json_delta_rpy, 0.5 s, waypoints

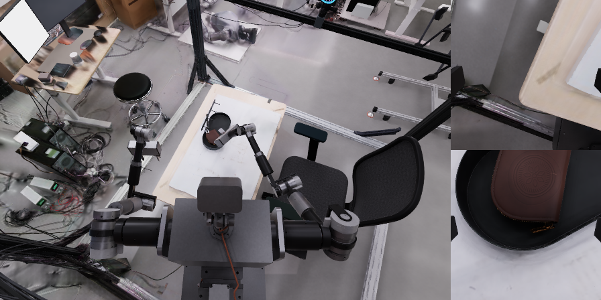R 655 36 107, 37 38 -85, 73 -69 0, 82. L 466 428 174, -2 2 -100, 1 -100 -2, 82. Camera -142 -20 1408, 48 2 -88, 2 -100 -1

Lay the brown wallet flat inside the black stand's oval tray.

{"right": {"position": {"x": -14.6, "y": -13.9, "z": 41.4}, "rotation": {"roll": -0.4, "pitch": 0.0, "yaw": -0.1}}, "left": {"position": {"x": 1.8, "y": 2.0, "z": 1.7}}}
